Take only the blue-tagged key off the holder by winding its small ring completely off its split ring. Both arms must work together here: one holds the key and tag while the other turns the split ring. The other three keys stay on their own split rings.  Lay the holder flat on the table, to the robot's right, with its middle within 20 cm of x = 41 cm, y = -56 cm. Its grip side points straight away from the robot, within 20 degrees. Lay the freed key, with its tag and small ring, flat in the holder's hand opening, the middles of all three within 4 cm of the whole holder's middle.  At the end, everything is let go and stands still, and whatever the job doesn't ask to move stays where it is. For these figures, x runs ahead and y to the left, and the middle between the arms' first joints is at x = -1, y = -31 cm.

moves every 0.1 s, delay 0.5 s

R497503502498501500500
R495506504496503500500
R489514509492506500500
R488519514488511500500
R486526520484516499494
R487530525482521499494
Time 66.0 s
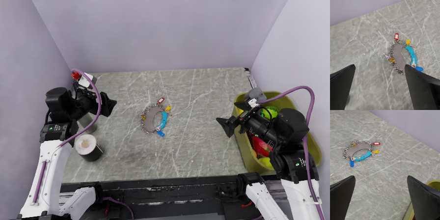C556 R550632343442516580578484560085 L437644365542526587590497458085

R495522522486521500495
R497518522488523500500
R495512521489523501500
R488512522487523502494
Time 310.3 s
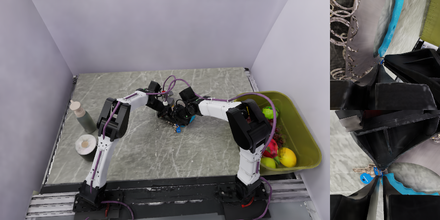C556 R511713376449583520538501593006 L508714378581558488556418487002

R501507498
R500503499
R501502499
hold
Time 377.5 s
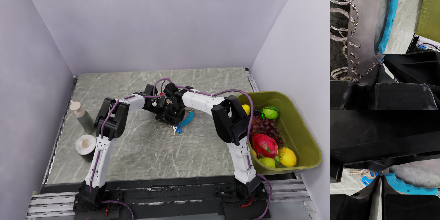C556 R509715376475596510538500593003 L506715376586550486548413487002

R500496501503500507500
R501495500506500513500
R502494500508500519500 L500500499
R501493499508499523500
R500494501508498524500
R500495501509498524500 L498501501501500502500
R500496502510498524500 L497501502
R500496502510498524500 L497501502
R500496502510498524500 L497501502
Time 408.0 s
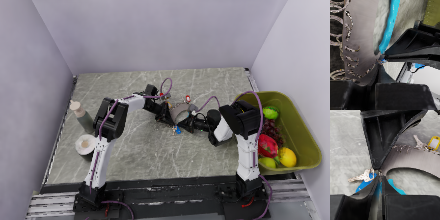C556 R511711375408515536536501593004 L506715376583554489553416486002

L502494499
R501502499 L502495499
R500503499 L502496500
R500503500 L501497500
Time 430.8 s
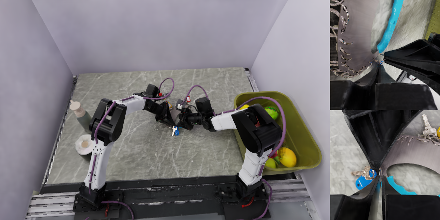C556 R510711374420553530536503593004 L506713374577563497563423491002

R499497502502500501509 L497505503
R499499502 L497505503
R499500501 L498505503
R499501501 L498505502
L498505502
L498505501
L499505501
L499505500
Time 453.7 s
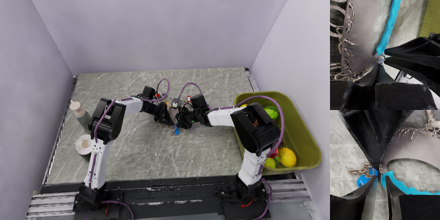C556 R510712375431568526538504592014 L505714375583555497555417492002

R499505502495499482500
R500503502498499489500
R500502502500499494500
R496500506502499498500
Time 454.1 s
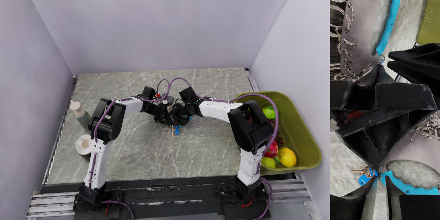C556 R508711376449584519538503592014 L505714375583555497555417492002

R491498511504499500500
R489497513505499501500
R489498512505499502500
R491499508504499502500
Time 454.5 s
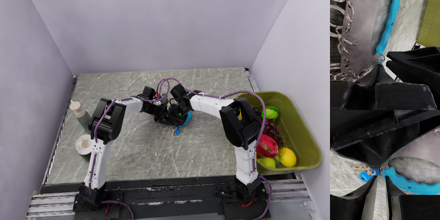C556 R510713374463592512539504592014 L505714375583555497555417492002

R493499506503499502500
R495499505
R497499504
R498499502
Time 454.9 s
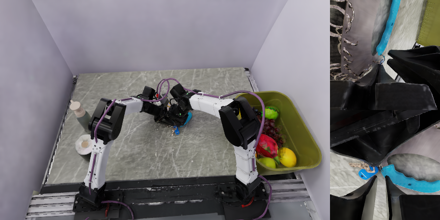C556 R510713375464593513539502592014 L505714375583555497555417492002

hold
hold
hold
hold
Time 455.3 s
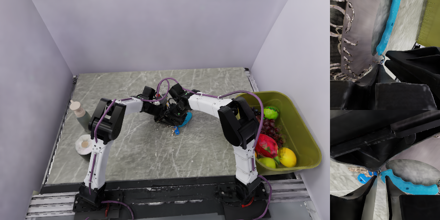C556 R508713376463592515538501593014 L505714375583555497555417492002

R500500499499500499500
R499500498499500498500
R499501498498500497500
R500503496497500496500
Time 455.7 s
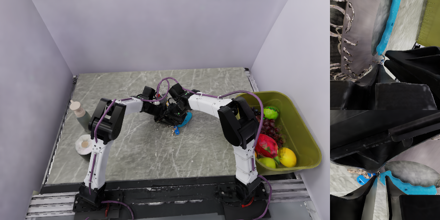C556 R508713377463591515538500593014 L505714375583555497555417492002

R502505495496501495500
R504506494496501495500
R504506494497501496500
R504506495497501496500
R504506495497501497500
R504506495497501497500
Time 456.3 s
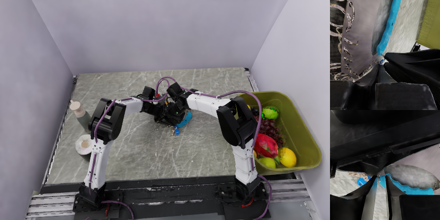C556 R506712377463592515537499593014 L505714375583556497555417493002

R504506495497501498500
R505506495497501498500
R505506495497501498500
R504506495497501498500
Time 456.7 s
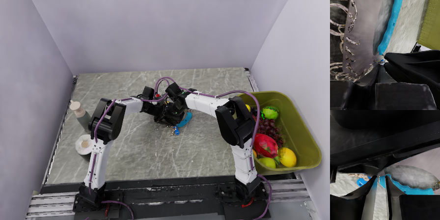C556 R506712377465593515537499593014 L505715375583556497556417493002

R504505495497501498500
R504505495497501498500
R504505495498501498500
R504505495
R504505495
R503505495
R502502497
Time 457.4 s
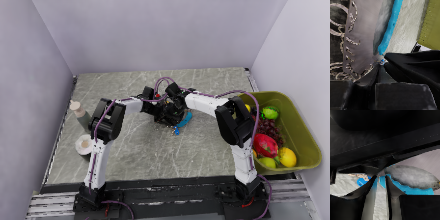C556 R506713377466593515537499593014 L505715375583556497556417493002

R499497500
R499496501
R499496501
R499496501
R499496501
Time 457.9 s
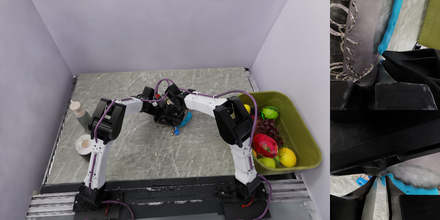C556 R507715376468594512538500593014 L505715375583556497556417493002

R499496501
R499496501
R499496501
R499496501
R499496501
R499496501
R499496501
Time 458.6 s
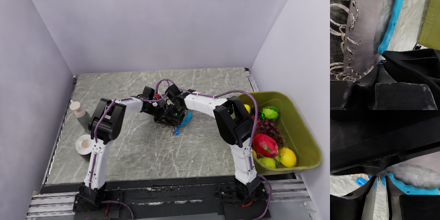C556 R507715376468594513538500593014 L505715375583556497556417493002

R499496501500500501495
R499496501500500501495
R499496501500500501495
R499496502501500501495
R499496502501500501495
R499497502501500501495
R499497502501500501495
R498498502
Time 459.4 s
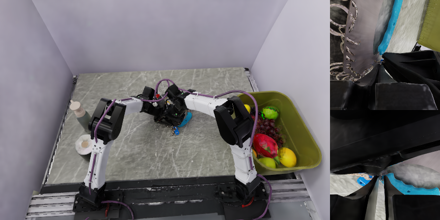C556 R507715376468594512538501593008 L505715375583556497556417493002

R498498502501500501507
R498498502
R499498503
R498498502
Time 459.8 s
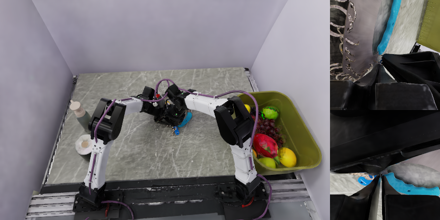C556 R507714376468594513538501593004 L505714375583555497555417493002

R498498502
R498498502
R498498502
R498498502
R498498502
R498498502
R498498502
R498498502
R498498502
R499498502
R498498502
R498498502
R498498502
R499498502
R499498502
R498498502
R498498502
R498498502
R499499502
R499499501
R499498501
R498499501
R499499501
hold
R499498501 L500500500
R499497501 L499499500
R500496501503500506500 L498499501
R500496501505500511500 L497498501
R500496499507499516500 L497499501
R500497497507499519500 L497501499
R500500497507498520500 L496504499
R500502497506498520500 L496506499
R500503497506498519500 L496507499
R500503497506498519500 L495507500
R500503497504499514500 L495507500
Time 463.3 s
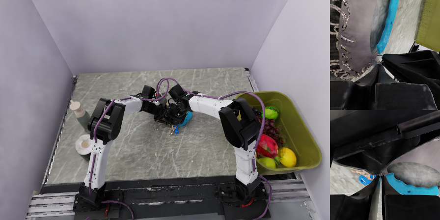C556 R508712376457588519538499592004 L505712376584554497554416492002

R500503497502499509500 L495507500
R500504497499500505500 L496507500
R501504497499500503500 L496506500
R501504497 L497506499
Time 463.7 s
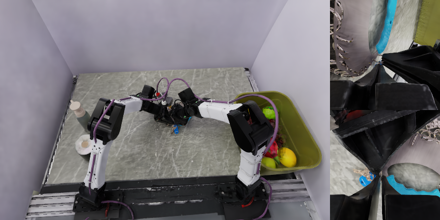C556 R508711376441577525537499593004 L505712375584554497553416492002

R501504497 L497505499
R502503497 L497505499
R502503498 L498504500
R502503498 L498504500
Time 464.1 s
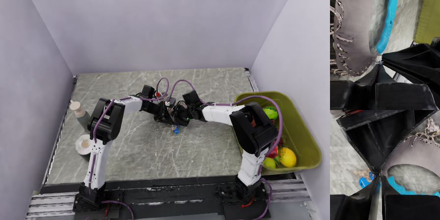C556 R507710376436572526537499593004 L505712375584554497553416492002

R502503498 L498504500
R502503498 L499504500
R502502498 L499503500
R502503498 L499503500
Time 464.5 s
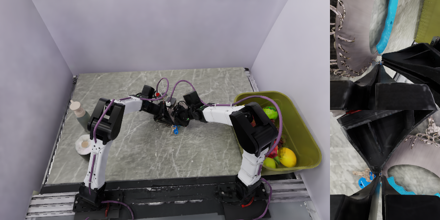C556 R507711376434571526537500593004 L505712375584554496554416492002

R502502498 L499503500
R502502498 L499503500
R502502498 L499503500
R502502498 L499503500
R502502498 L498502500
R502502498 L497501501
R502502499 L496501501
R502502499 L496500501
R502502499 L496499501
R502502499 L495499502
R502502499 L495499502
R502502499 L495499502
R502502499 L495499502
R502502499 L496499502
R502502500 L496499502
R502501500 L496498502
R502501500 L496498503
R502502500 L496499502
R502502500 L496498503
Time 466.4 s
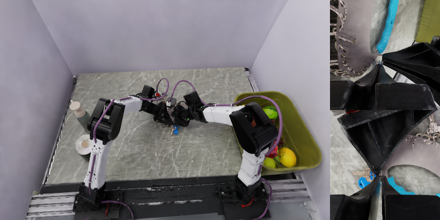C556 R507711375434570525536501593004 L504712375584555496554416492002

R502501500 L496498503
R502501500 L497498503
R502501500 L497498503
R502501500 L497498503
R502501500 L497498503
R502501500 L497498503
R502501500 L497498503
R502501500 L497498503
R502501500 L497498503
R502501500 L497498503
R502502500 L497498503
R501501500 L497498503
L497498503
L497498503
L497498503
L497498503
L497498503
L497498503
L497498503
L497498503
L497498503
R501501500500500501508 L497498503
R501501500501500503500 L497498503
R501501500502500504500 L497498503
R501501500502500505500 L497498503
R501501500502500506500 L497498503
R502501500502501507500 L497498503
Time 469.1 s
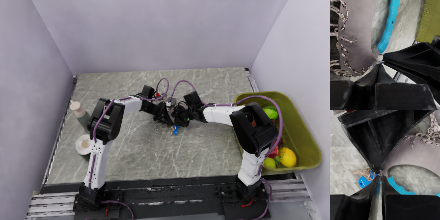C556 R507711375434571525536501593004 L504712375583555496555417492002

R502501501501501506500 L497498503
R501501501500501505500 L497498503
R501501501499500503500 L497498503
R501501501 L497498503
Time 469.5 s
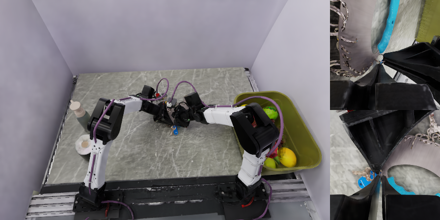C556 R507711375432568527536499593004 L504712375583555496555417492002

R501501501 L497497503
R501502501 L497498503
R501501501 L497498503
R501501501 L497497504
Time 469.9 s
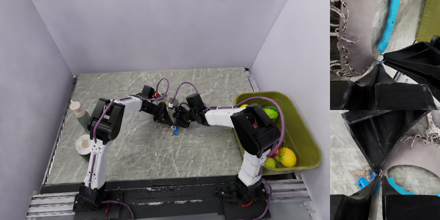C556 R507711375430566528537499593004 L504712374583555496555417492002

R502501501501500506500 L497498504
R502502500502500510500 L497497504
R502501500504500514500 L497497503
R502501500504500515500 L498497504
R502501500504500515500 L498497504
R502502500504500515500 L498497504
R502502500505500516500 L497497504
R501502501505500516500 L497497505
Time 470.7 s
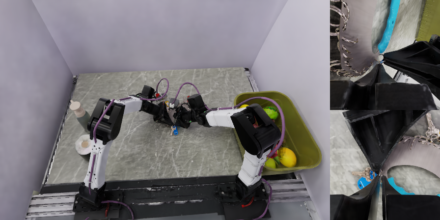C556 R507711375426561529536499593005 L504713374583555496555417492002

R500503502504499513500 L496498505
R499504502502499509500 L496498506
R499504503501499506500 L496498506
R500504502501499504500 L496498506
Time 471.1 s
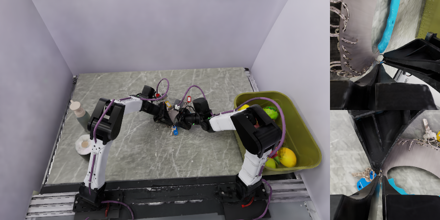C556 R508710374420550533537499593005 L504712374583555495555417492002

R499504502501499504500 L496498506
R499504502501498504500 L496498506
R499504502501498504500 L496498506
R499504502501498503500 L496498506
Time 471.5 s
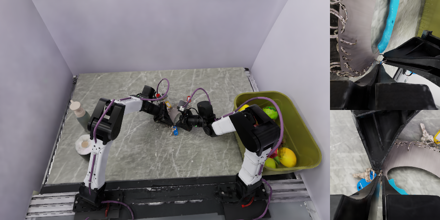C556 R508710374416543534538501593005 L504712374583555495555417492002

R500504502503498507500 L496498506
R500504502504498511500 L496498506
R500504501506498514500 L496498506
R500504501506499515500 L496498506
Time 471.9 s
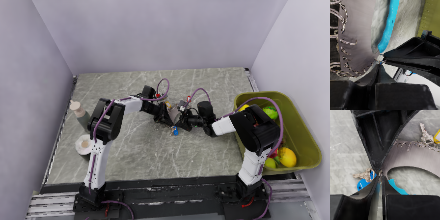C556 R508710374416542534538501592005 L504712374583555495555417492002

R500503501507499515500 L496497505
R500503500507499516500 L497496505
R500502499507498516500 L497495504
R501501499507498516500 L498494504499500497499
R501499498506498512500 L498494504499500496499
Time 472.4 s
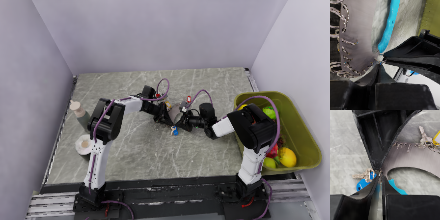C556 R508710374413534535538501593005 L504713374583556496555417492002

R501499497504498508500 L499493503499500496499
R501499497503498505500 L499493503499500496499
R502500497503498504500 L499493503499500496499
R502500497503498503500 L499494503499500497499
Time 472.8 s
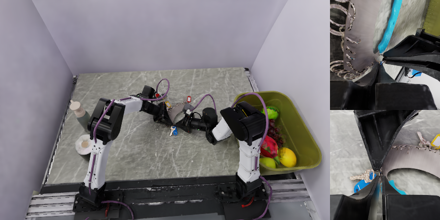C556 R508711375409521537538502593005 L504714375582558497557419492002

R502501498503498503500 L499494503499500497499
R502501498503498502500 L499494503499500497499
R501501498502499502500 L499494503499500497499
R501501498502499502500 L499494503499500497499
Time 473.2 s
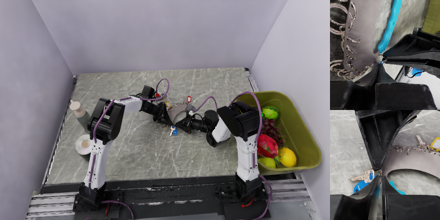C556 R508710375409516537538503592005 L504714375582557497557418492002

R501501498502499502500 L499494503499500497499
R501501498502499502500 L499494503499500497499
R501501498 L499494503500500496499
R501501498 L499494503500500497499
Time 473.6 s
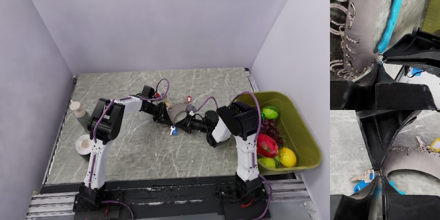C556 R508710375408515537538503593005 L504713375582557497557418492002

R501501498 L499494503500500497499
R501501499 L499494503
R501501499 L499495504
R501501499 L499495504
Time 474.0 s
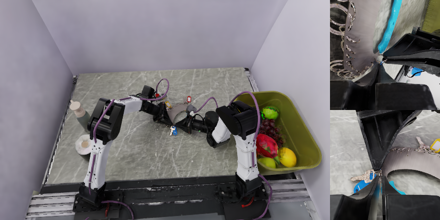C556 R508710374408513537537502593005 L503714375582557496557418492002

R500502499 L499495503
R500503500 L499496503
R499503501 L499496503
R499504502 L499497503
R498505502 L499497503
R498506503 L499498502
R498505503 L499497502
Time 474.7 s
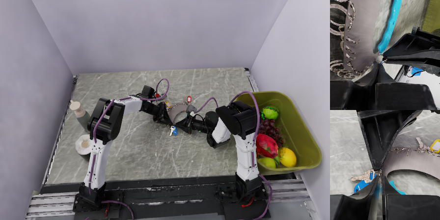C556 R508710374408513537537502593005 L504713375582557496557418492002

R498505503 L499497502500500497499
R498504503 L500496502500500497499
R498504503 L500496503500500497499
R499504503 L500496503500500497499
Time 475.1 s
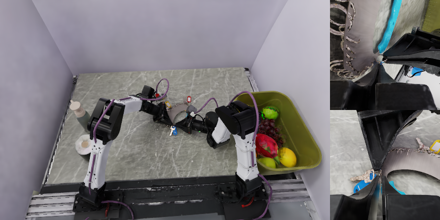C556 R508710374408512537537501593005 L503714375582557496557418492002

R499504503 L500496502500500497499
R499504502 L500496502500500497499
R500504501 L501496501500500496499
R500503501 L502495501500501496499
R500503500 L502495501500501496499
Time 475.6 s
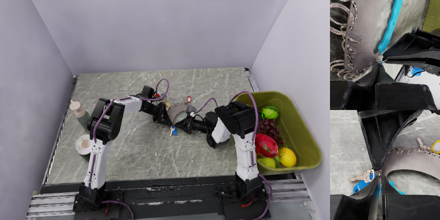C556 R508711374407512536536501593005 L503714375582557497557418493002

R500502501 L502494501499501496499
R500502501 L502494501499501496499
L502494500499501496499
R499502501 L503494500499501496499
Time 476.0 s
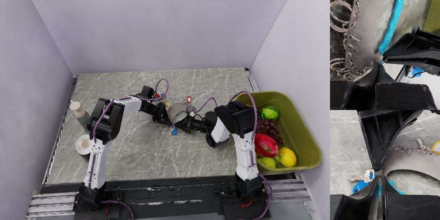C556 R507711375407512535536502593005 L503714375582558497557418492002

R498501501 L504494500499501496499
R498501502 L505494499499501496499
R498501502 L504494499499501496499
R498501501 L504494499499501496499
R498501501 L505494499499501496499
R498501501 L505494499499501496499
R498501501 L505494499499501496499
L505494498499501496499
L505494498499501496499
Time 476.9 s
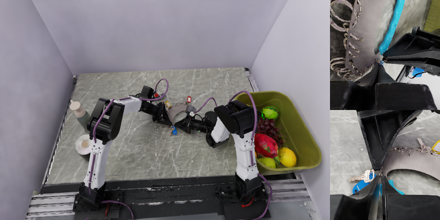C556 R507711375407512535536502593005 L503714375581558498558419492002

L505494497499501496499
L505495497499502497499
R499501498 L505495496499502497499
R499501498 L504494496499502497499
L504494496499502497499
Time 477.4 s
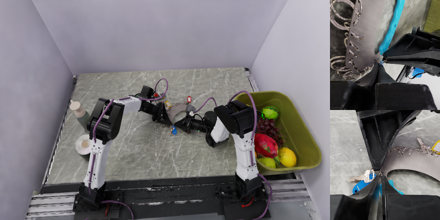C556 R507711376408512536537501593005 L502714376582558498557419493002

L504495497499502497499
L504495497
L504496497
L504496497
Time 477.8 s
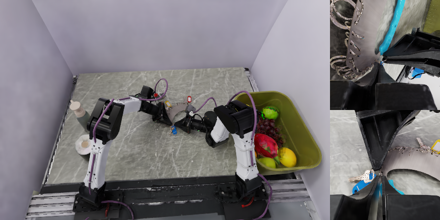C556 R507711376408512537537502593005 L502714376582557499557418493002

L503497498
L503498499
L502498500
hold
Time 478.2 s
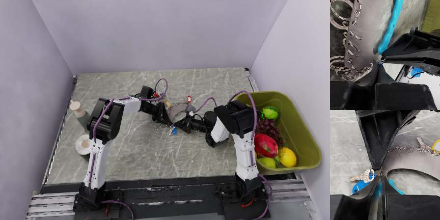C556 R507712376408512536537502593004 L503714376583556498556417493002

hold
hold
hold
hold
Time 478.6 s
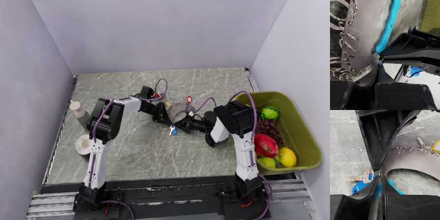C556 R507712375408512536537502593004 L503713375583555497555417493002

hold
L500499501
R500499500 L499500501
L498500501502498500499
L498500500503497500499
L499500500503496500499
L498499500505495500499
R500498500501499500514 L497499501506494501499
R500498500501499500511 L497499501507493501499
R501497499499499497508 L498499502507493502499
